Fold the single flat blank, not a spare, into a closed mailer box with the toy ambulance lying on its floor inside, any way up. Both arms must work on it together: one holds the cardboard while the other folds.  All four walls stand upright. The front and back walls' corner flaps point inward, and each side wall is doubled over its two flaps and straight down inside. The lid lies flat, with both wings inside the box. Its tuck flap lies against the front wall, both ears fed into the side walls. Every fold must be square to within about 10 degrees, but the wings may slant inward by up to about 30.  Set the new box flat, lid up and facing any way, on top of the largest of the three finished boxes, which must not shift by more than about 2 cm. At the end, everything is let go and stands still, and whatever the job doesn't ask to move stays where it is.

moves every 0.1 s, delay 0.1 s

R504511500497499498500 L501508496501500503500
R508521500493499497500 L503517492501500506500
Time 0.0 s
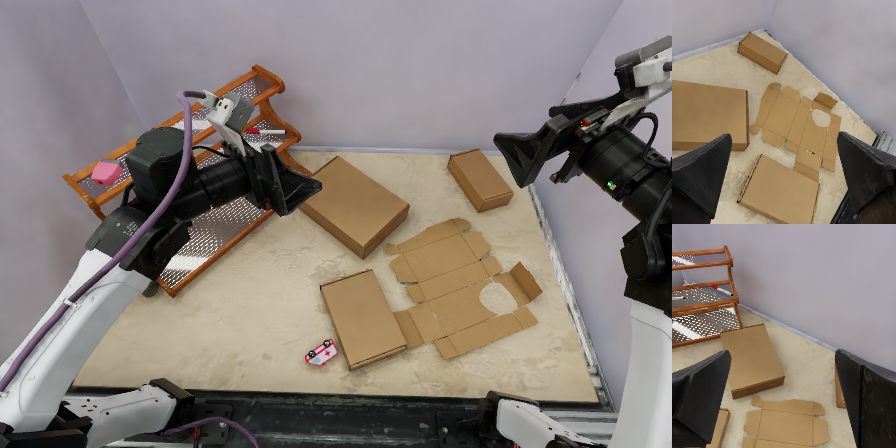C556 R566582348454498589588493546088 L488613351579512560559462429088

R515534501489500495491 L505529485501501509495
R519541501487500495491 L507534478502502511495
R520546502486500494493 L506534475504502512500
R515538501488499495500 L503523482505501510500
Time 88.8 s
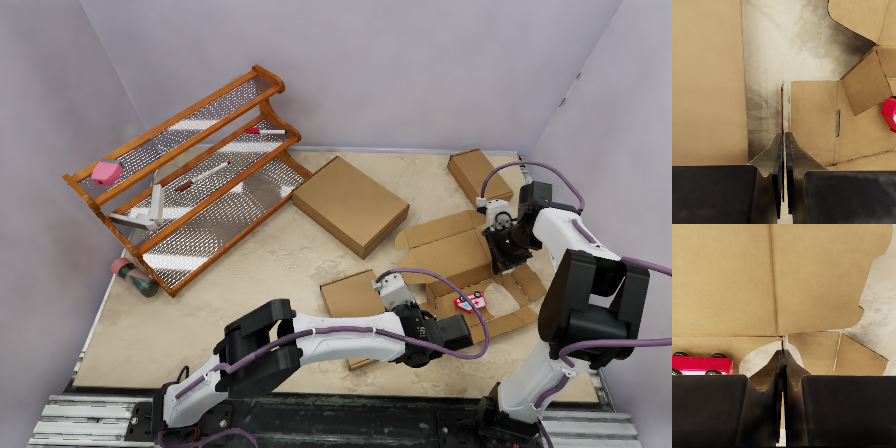C556 R600705358488595527595504530001 L544708324507574567587463532001

R501493505528496510499
R501493505528495510499
R501493504529495509499
R501493504529495508499
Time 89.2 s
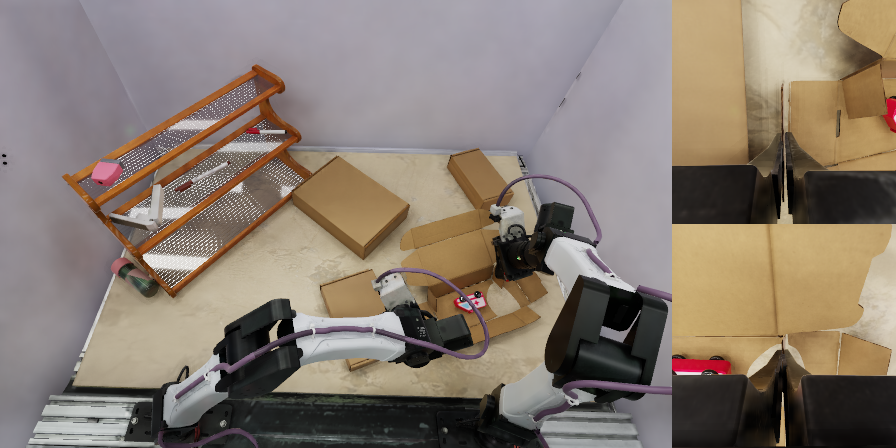C556 R601705356482587545595505529001 L544708324507574567587463532001

R501492503529495508499
R501493502529495508499
R502493501528495507499
R501493503522495504499
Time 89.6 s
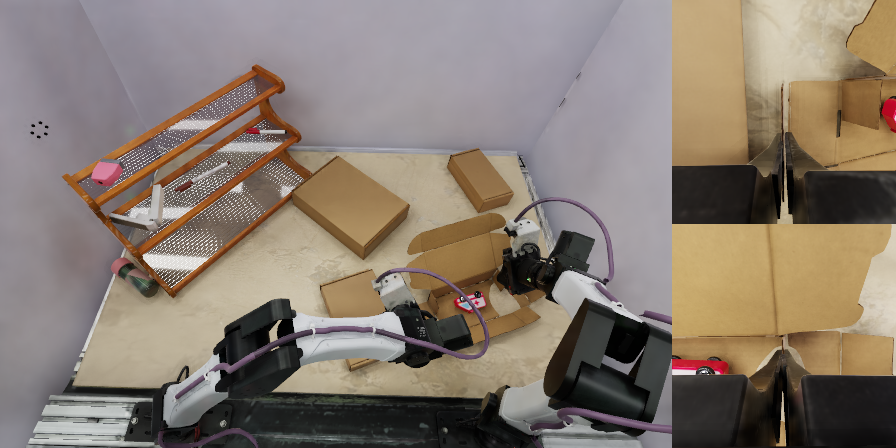C556 R602705353474570567595507530001 L544708324507574567587463532001

R500494503517496502499
R500496503514497501499
R501497501513497501499
R501497502511497501499
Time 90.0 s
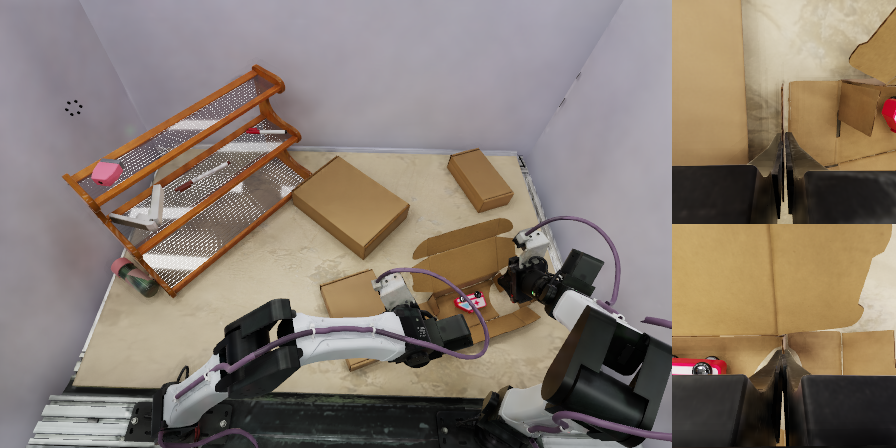C556 R602705352471560575595507531001 L544708324507574567587463532001

R500499501507498500499
R500501500504499500499
R500502500503499499499
R500502500503499499499
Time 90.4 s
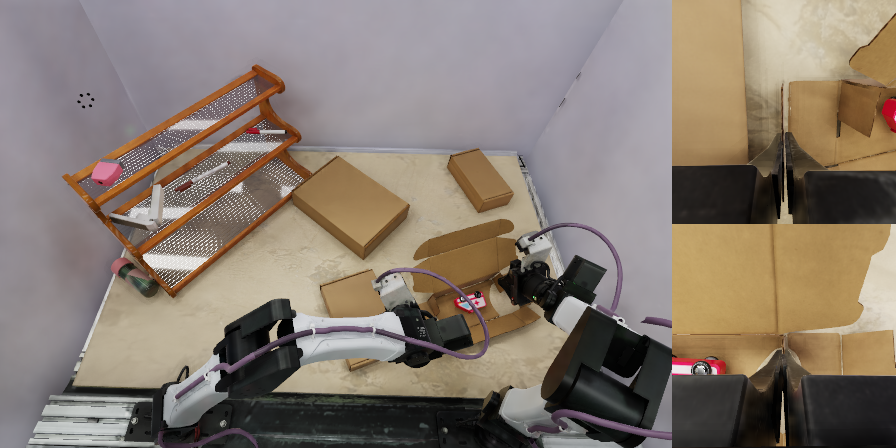C556 R602705352470555578594506532001 L544708324507574567587463532001

R500502500
R500502500
R500503500
R500503500
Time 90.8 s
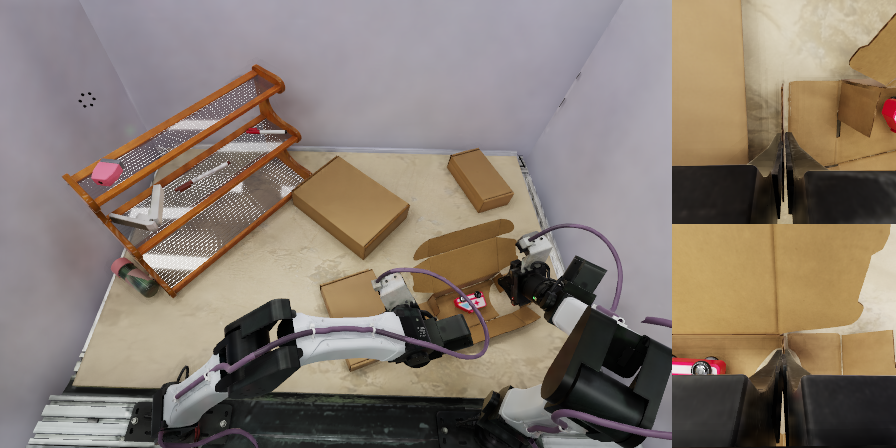C556 R602705352469554578594506533001 L544708324507574567587463532001

R500502500
R500502500
R500502500
R501503500
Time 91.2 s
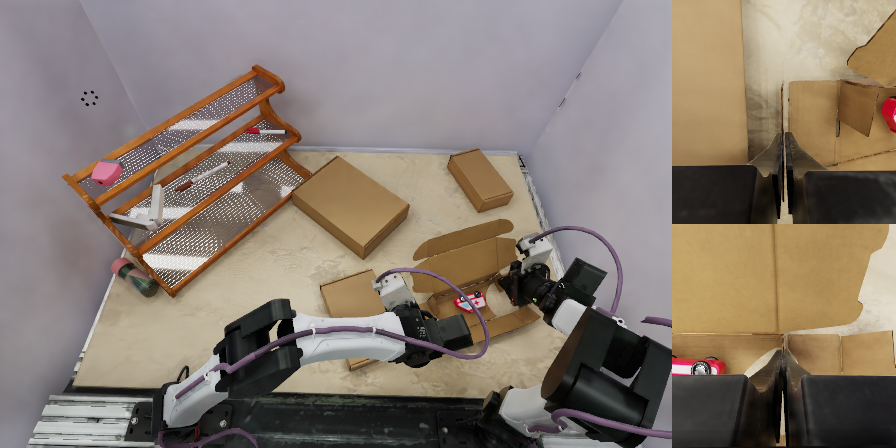C556 R602705352469553579594505533001 L544708324507574567587463532001

R501502500
R501502499
R501502499
R501502499
R501502500
R500502499
hold
R500501499499500500514
R500500499499500500508
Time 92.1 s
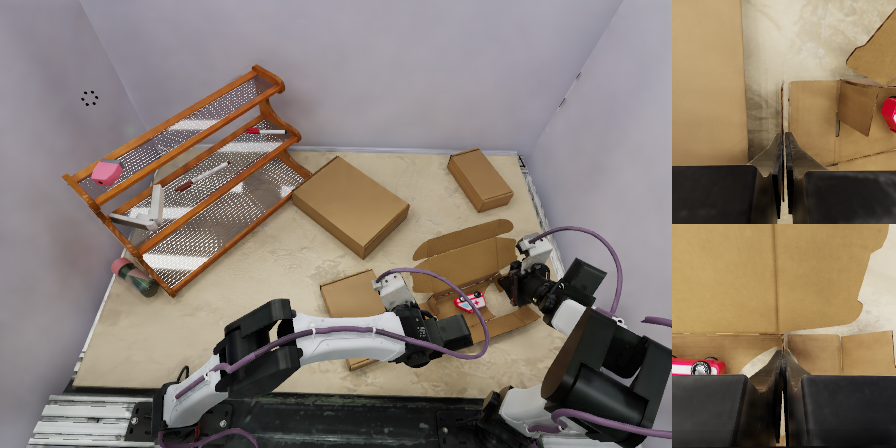C556 R602705352469553579594505533001 L544708324507574567587463532001

R499500499499500500520
R498499500499500500511
R497497499499500500510
R497496497498500501500
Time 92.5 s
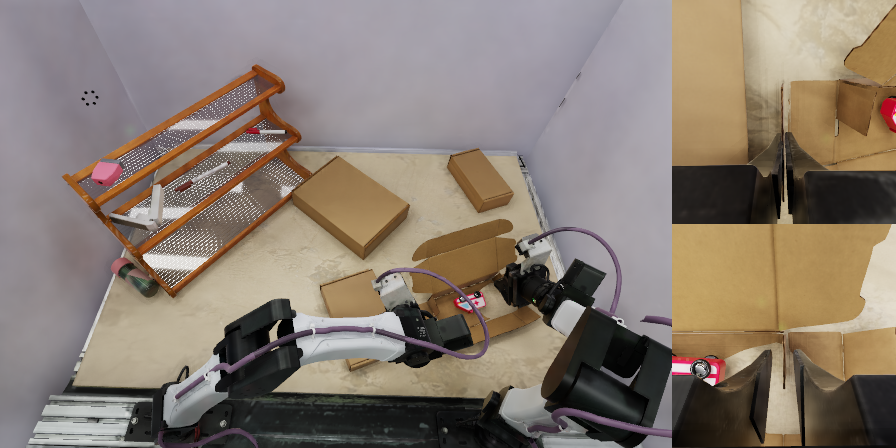C556 R602706352469553579594505533020 L544708324507574567587463532001

R496484497
R495471497498500501500
R498456501
R501445507503499498500
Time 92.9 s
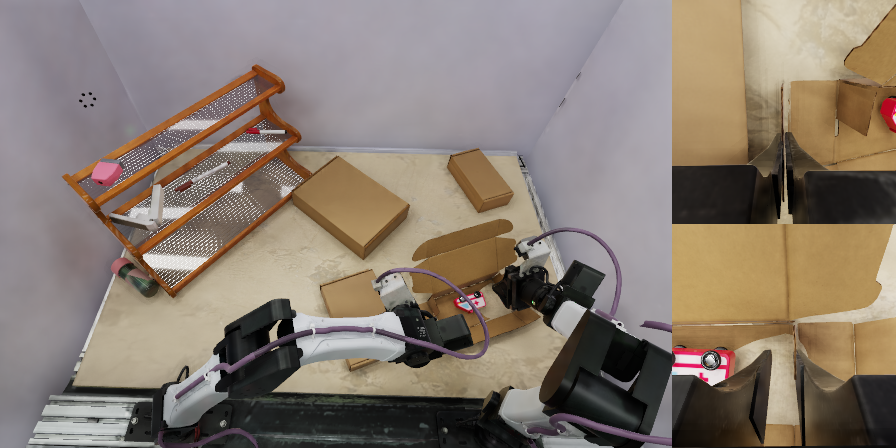C556 R601705349469556577594509532020 L544708324507574567587463532001

R502453509504499498500
R500468506503499499500
R498483500
R498486498501498500500
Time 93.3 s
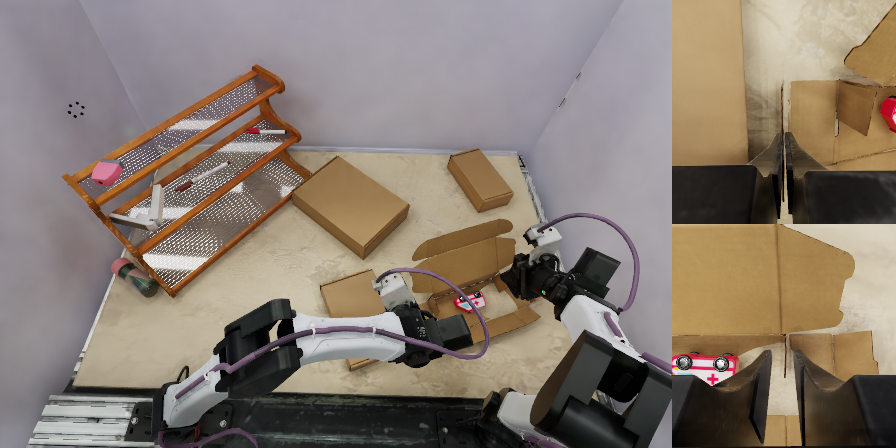C556 R602695351470555578595506532020 L544708324507574567587463532001

R501484487502497500500
R504483476503496499500
R507481465504496499500
R506483459504495500500
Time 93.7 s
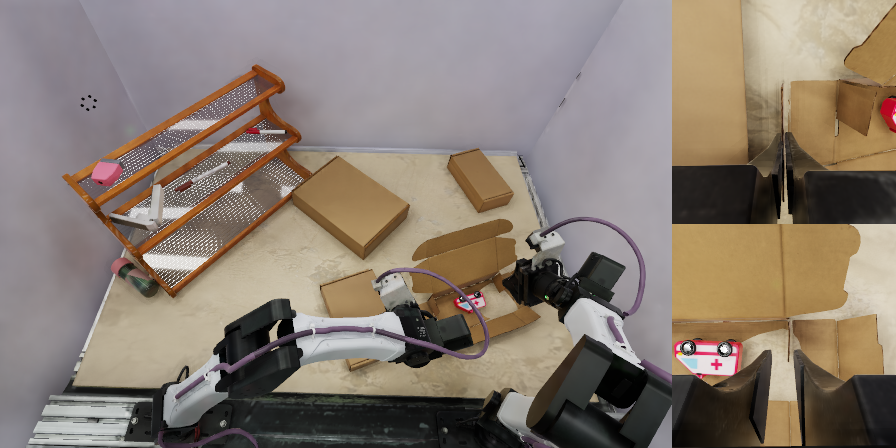C556 R604695346471556577595506531020 L544708324507574567587463532001

R497488468502494502500
R492494465500493503500
R490497462498494502500
R491494468500495502500
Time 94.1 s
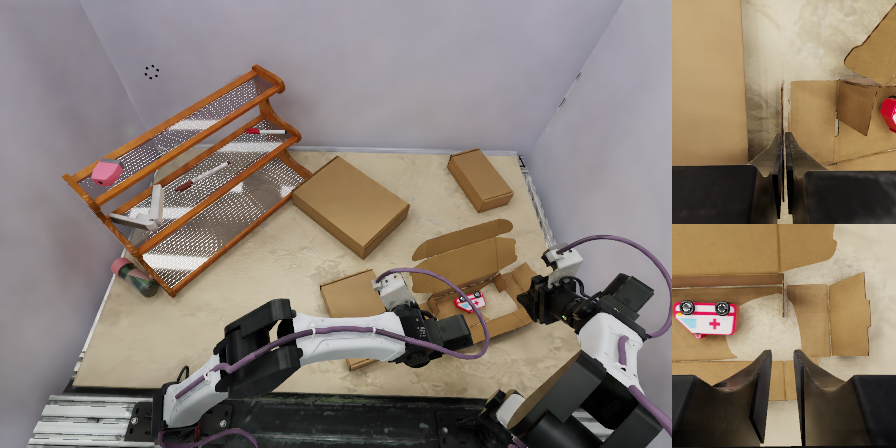C556 R607694336472557577595505531020 L544708324507574567587463532001

R490497465498496500487
R484503464495495499487
R483505466494496499490
R485511468494498498492
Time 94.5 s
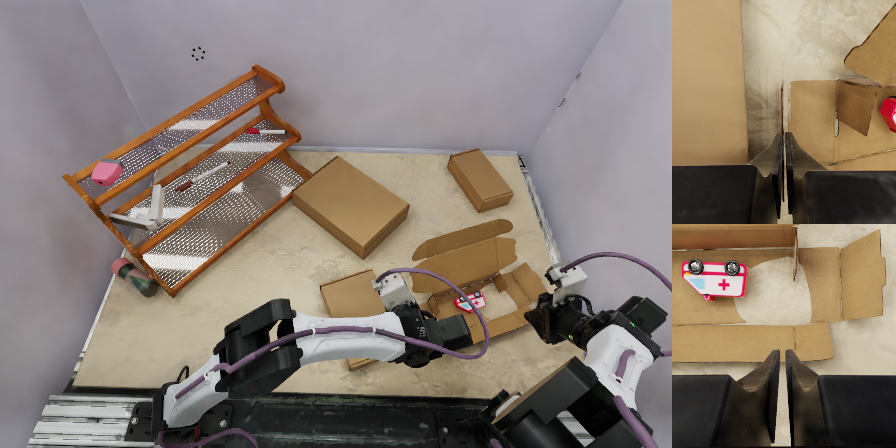C556 R607695327472560575595504532007 L544708324507574567587463532001

R487516472495498497493
R490514479496499498500
R492514487
R493512495
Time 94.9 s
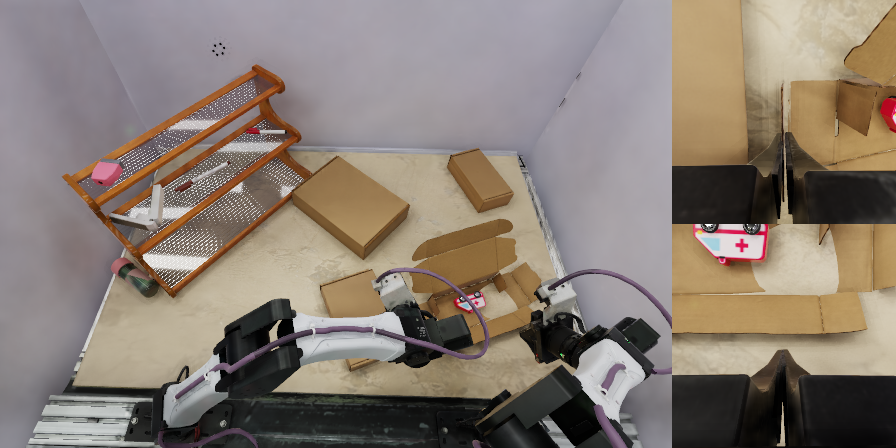C556 R603700318473565571595504532000 L544708324507574567587463532001

R494513498
R497509501
R499505503503500498500
R499503503503500498500
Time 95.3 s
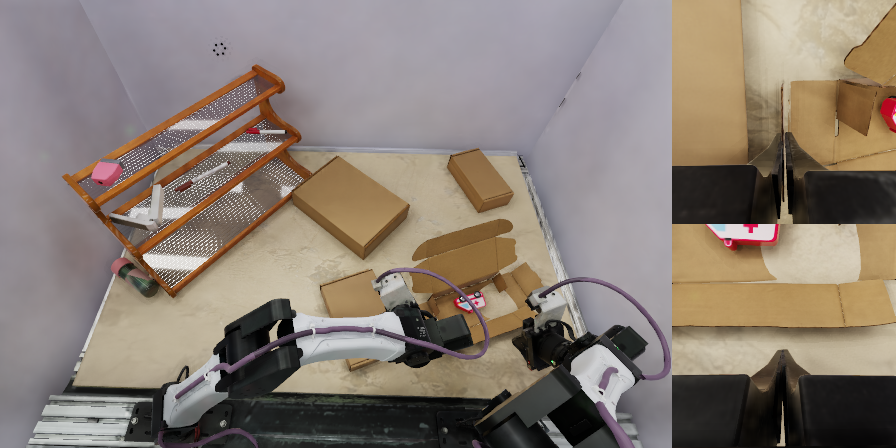C556 R601705316472566569594505532000 L544708324507574567587463532001

R497503502
R496502502
R496501503502500500500
R496499502
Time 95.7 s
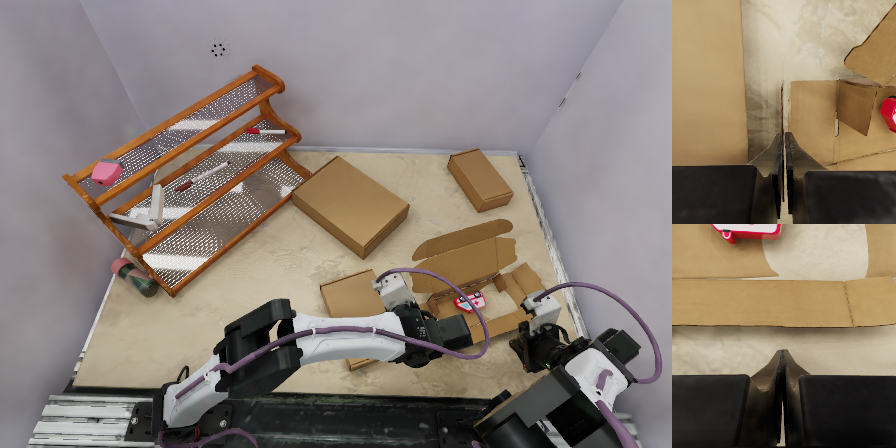C556 R600709316473566570594504533000 L544708324507574567587463532001

R497497502501500502500
R498496502
R498495502
R498495502
R498495502
R498495502
R498495502
R498495502
R499495502
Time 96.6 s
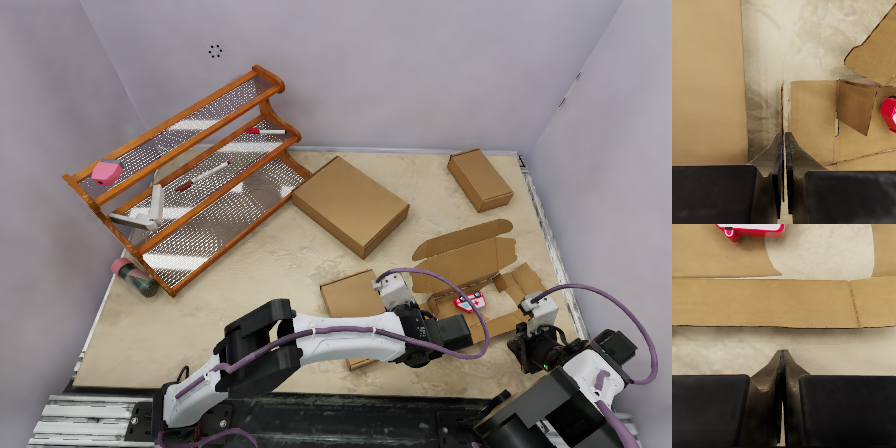C556 R600710316473566570594504533000 L544708324507574567587463532001

R499495502
R500495503
R500495503
R501496503
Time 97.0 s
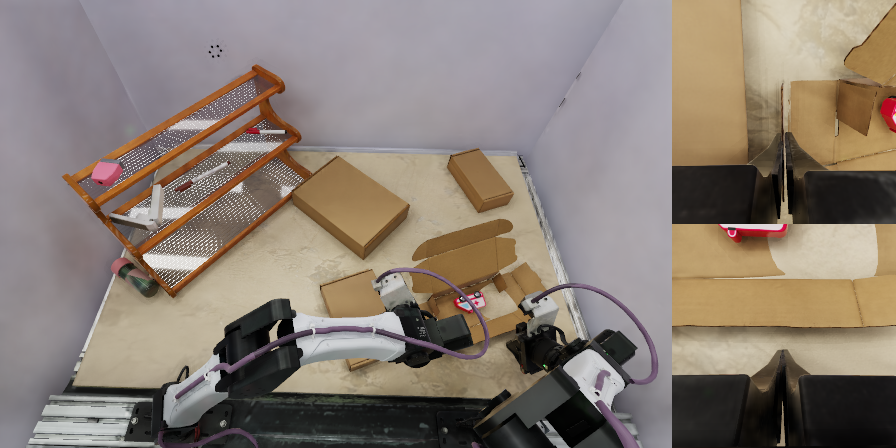C556 R599709315472566570594505532000 L544708324507574567587463532001

R500497502
R500498502
hold
hold
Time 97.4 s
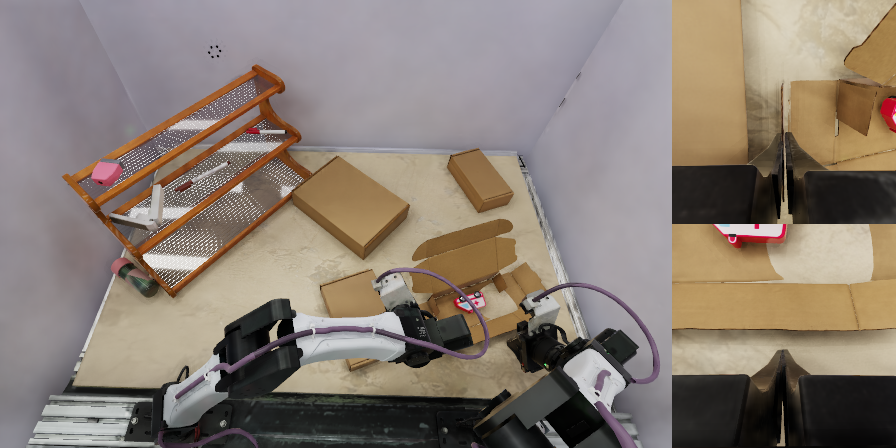C556 R599709316472565570594505533000 L544708324507574567587463532001

hold
hold
R502500503500501499500
R502500505
R501500510500502499500
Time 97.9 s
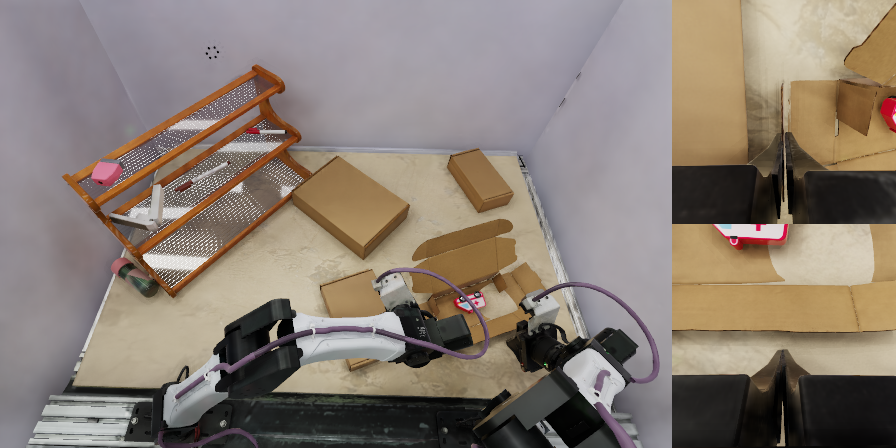C556 R599708316472565570594505533000 L544708324507574567587463532001

R502500513
R501497514
R502496513499503498500
R503494512498504498500
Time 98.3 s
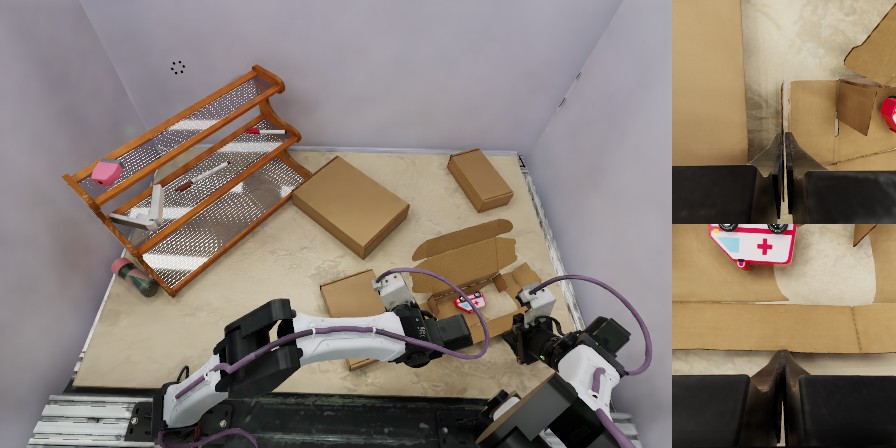C556 R597707320470564571594507534000 L544708324507574567587463532001

R504493513498504497500
R504494515499503497500
R506496514499504496500
R509497512499504496500
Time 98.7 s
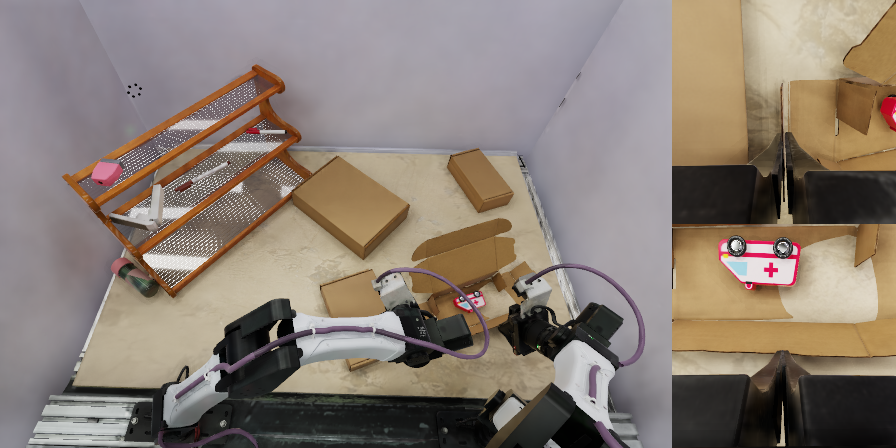C556 R595704324468564570593508535000 L544708324507574566587463532001

R510498511499504495500
R510498511499504495500
R509499511499503495500
R509500509499503495500
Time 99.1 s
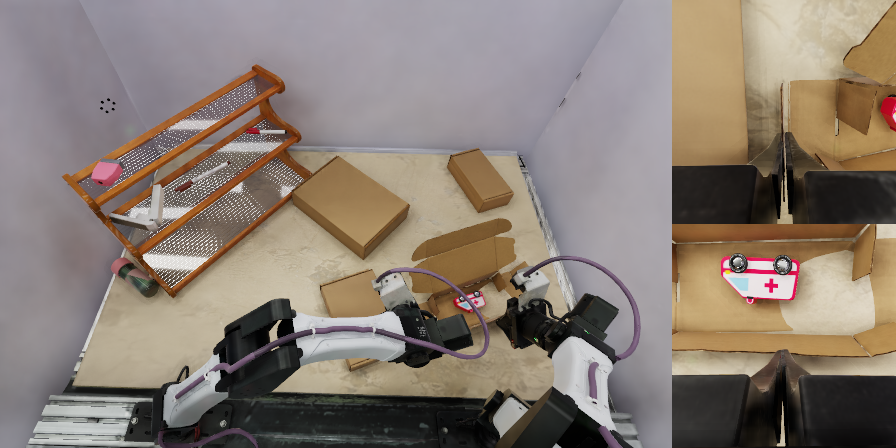C556 R594703327468564570593509534000 L544708324507574566587463532001

R510501508499503495500
R509501508499503495500
R510502507500503495500
R510502506500503495500
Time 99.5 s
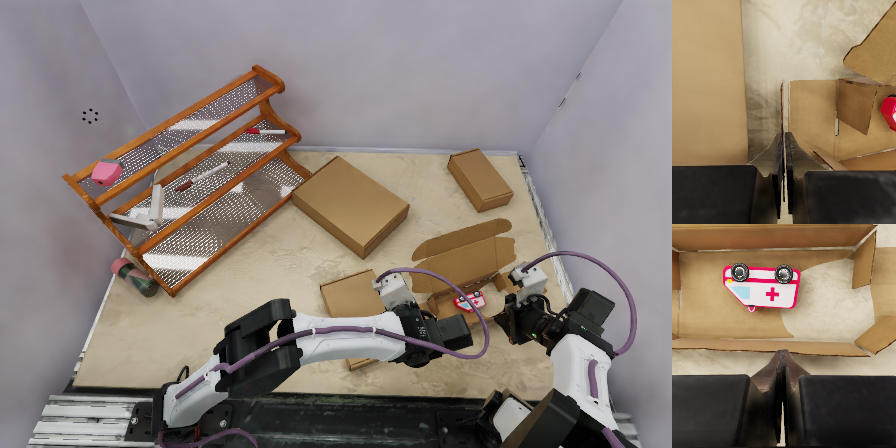C556 R593702328468564570593509535000 L544708324507574566587463532001

R511503504500503495500
R511503504500503494500
R511503503499502494500
R511504503499502494500
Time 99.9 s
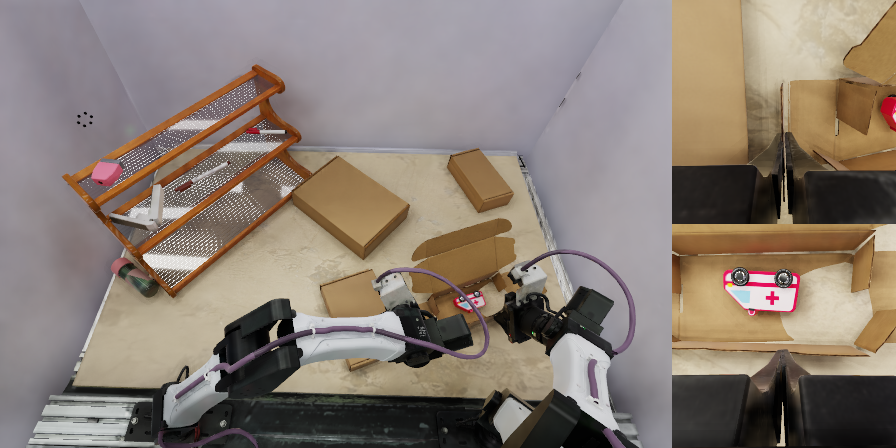C556 R593702329468564570593509534000 L544708324507574566587463532001

R510503502499502495500
R508502502500502497500
R505501501
R502500501
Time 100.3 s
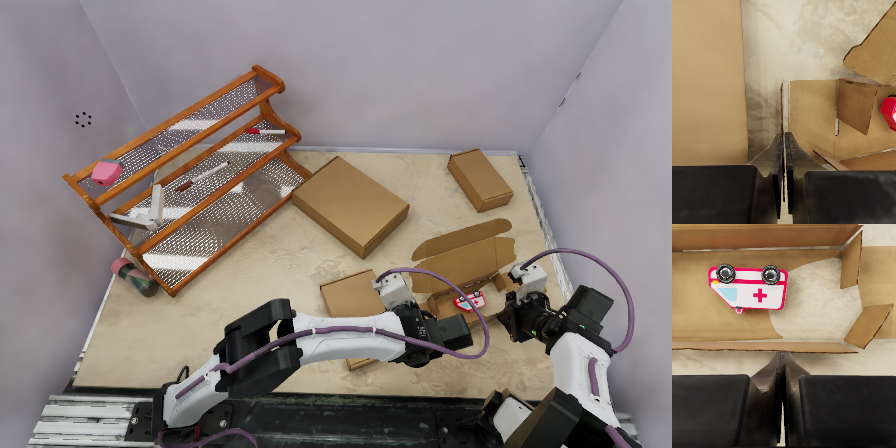C556 R595703329472566570594505533000 L544708324507574566587463532001

hold
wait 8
R500501495499499500500
R502501491499498500500
R512501491497498499500
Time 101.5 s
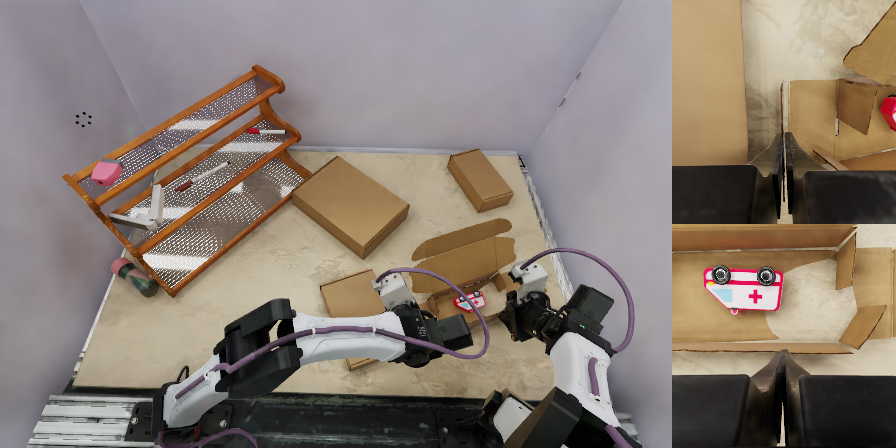C556 R596703329473566570595504532000 L544708324507574566587463532001

R522500492494498498500
R530499503492497497500
R535499511490496496500
R528501511491496495500
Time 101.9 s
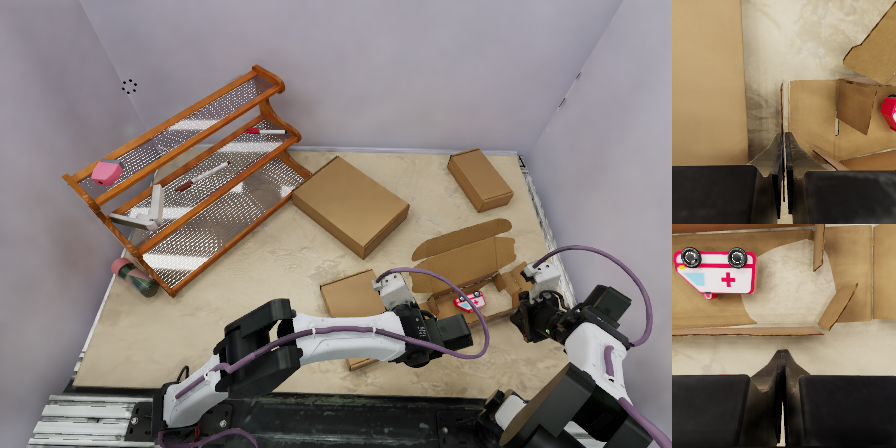C556 R602703328475569567595505530000 L544708324507574566587463532001

R529503513490498494500
R530503514490499494500
R523504519492499496500
R514506522494499497500
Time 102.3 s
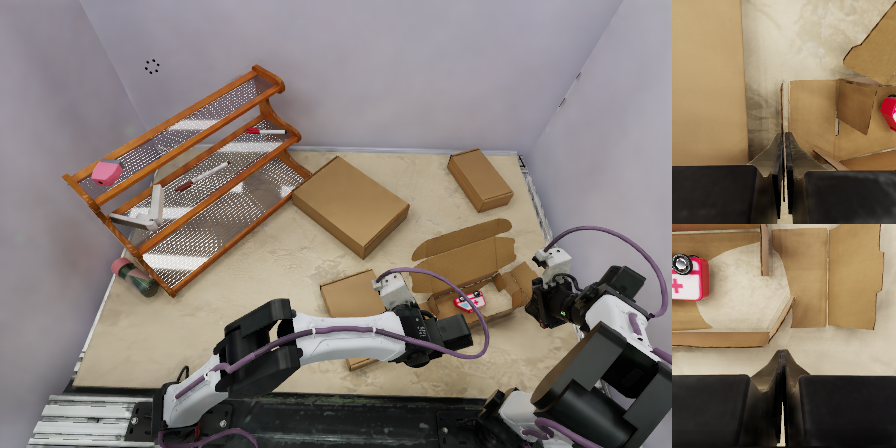C556 R612703334476575561595505531000 L544708324507574566587463532001

R499506519496499498500
R494503520
R493500518
R493499515
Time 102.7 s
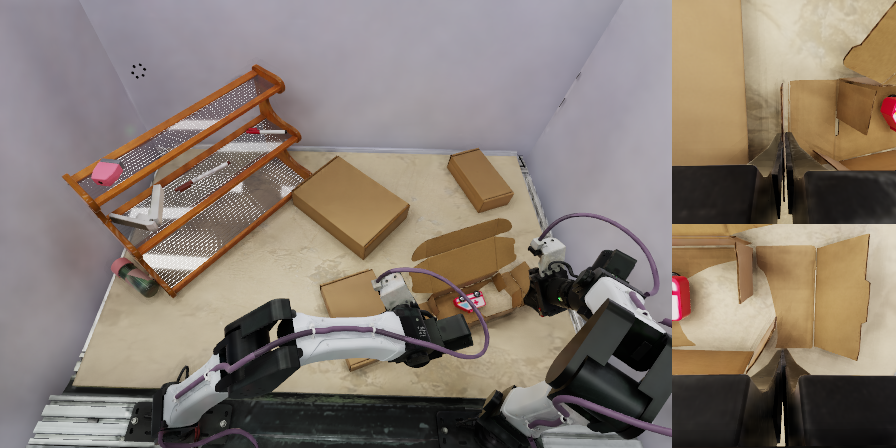C556 R614706341475579557594506533000 L544708324507574566587463532001

R495499510
R495500506
R494500503
R492501502
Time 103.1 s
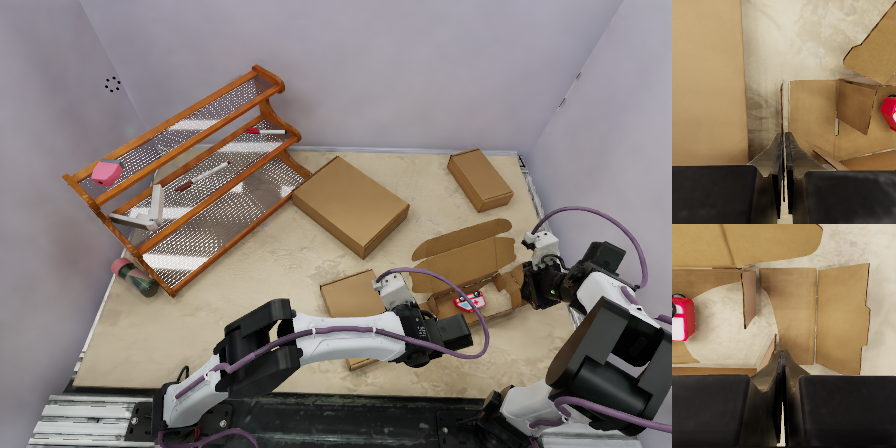C556 R612706344476579557594505533000 L544708324507574566587463532001

R490502500
R490502498499500499500
R490502497
R493500497
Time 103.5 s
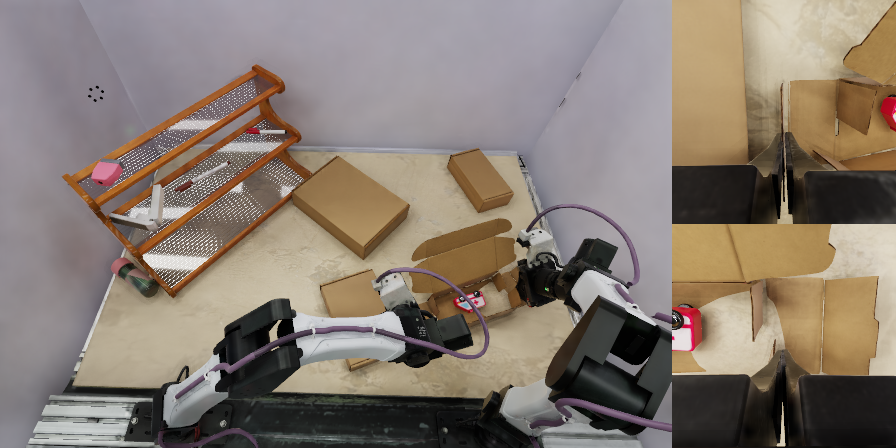C556 R610706345476579557594505533000 L544708324507574566587463532001

R495500496
R497500496
R498499496
R498499496
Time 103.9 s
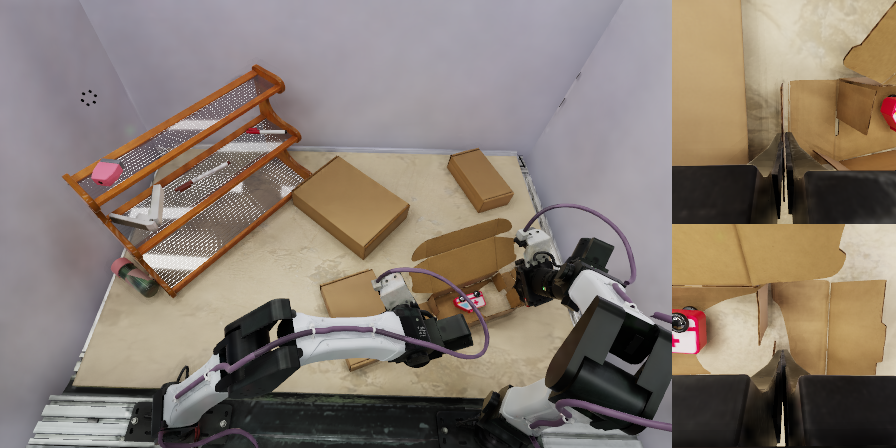C556 R608706345476579556594506533000 L544708324507574566587463532001

R498499496
R498499497
hold
hold
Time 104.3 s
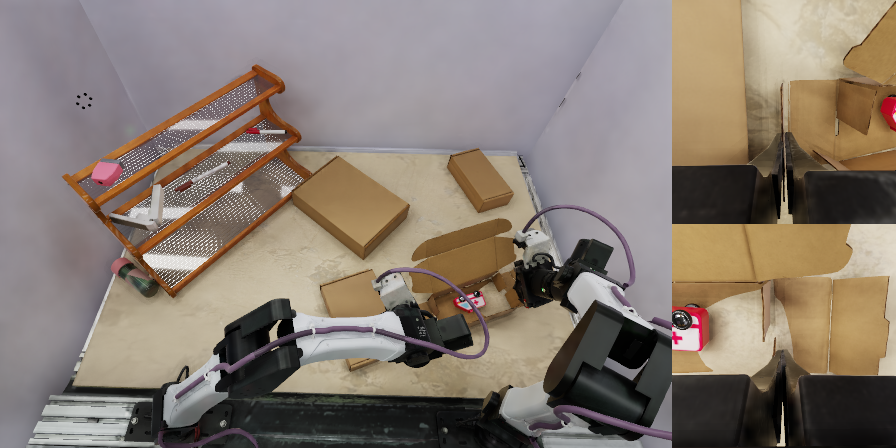C556 R608706345477579556594504533000 L544708324507574566587463532001

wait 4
R501498501
R503496501499499501500
R506486506
R509476511498499501500
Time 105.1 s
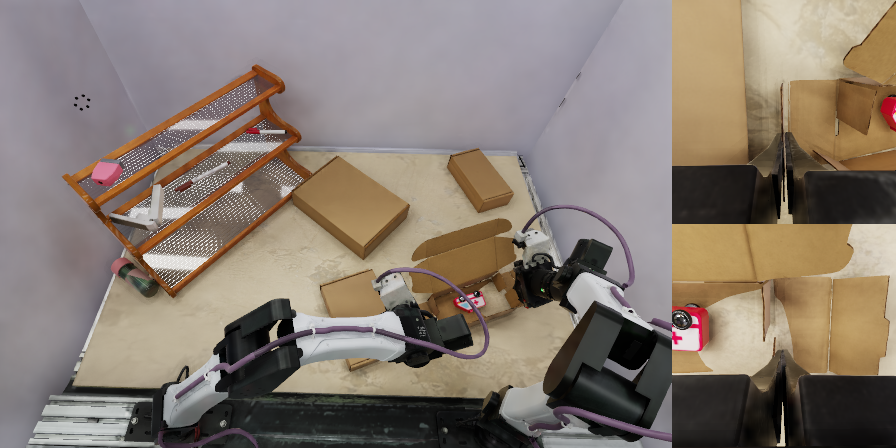C556 R608706344477579556594504532000 L544708324507574566587463532001

R512469516499499501514
R513471516498499501509
R511485508496499501524
R511495504494499502515
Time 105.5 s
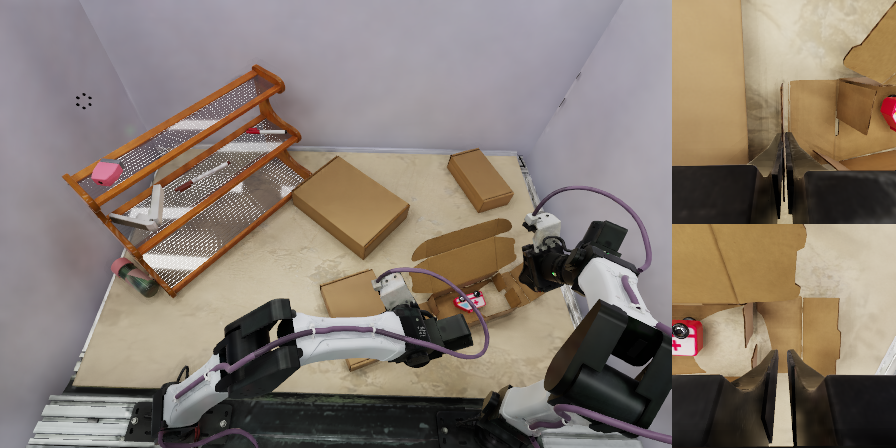C556 R612696350479578559595502533011 L544708324507574566587463532001

R512502501494499501530
R515503502494499500520
R517502503495499499532
R518500504496499499520
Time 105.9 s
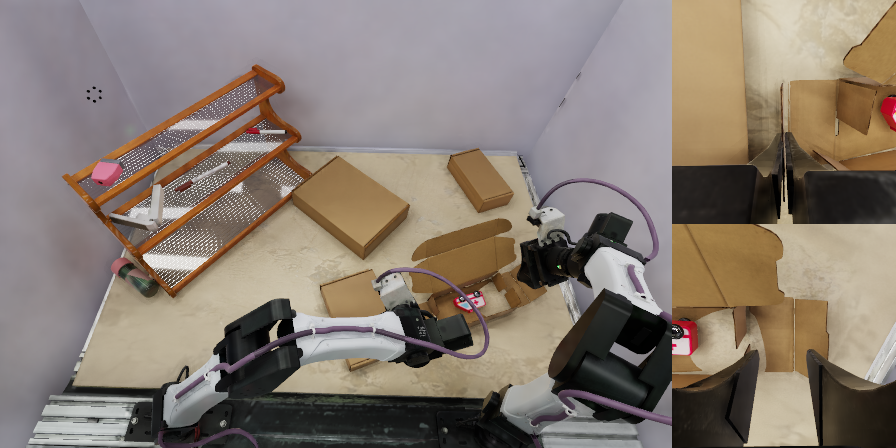C556 R614696352477580556594504533041 L544708324507574566587463532001

R516500503497499499520
R514500502497499499508
R510502501498499499505
R509504502
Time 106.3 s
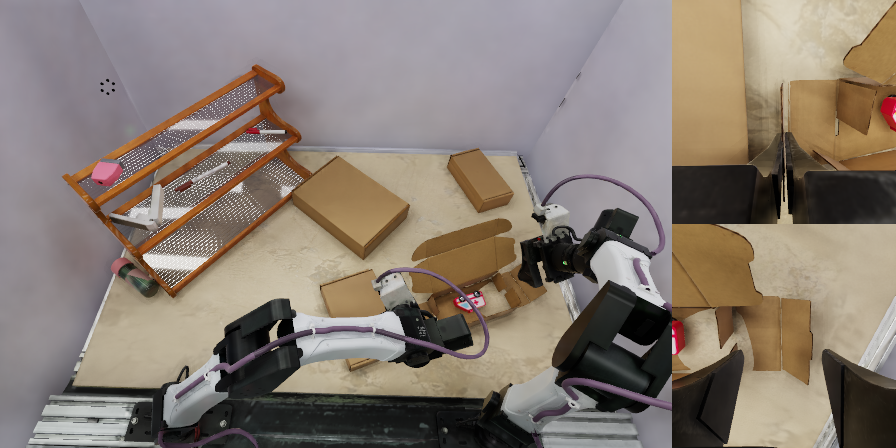C556 R617696353478581554595504532067 L544708324507574566587463532001

R508511502
R508517502
R508524502
R507529501
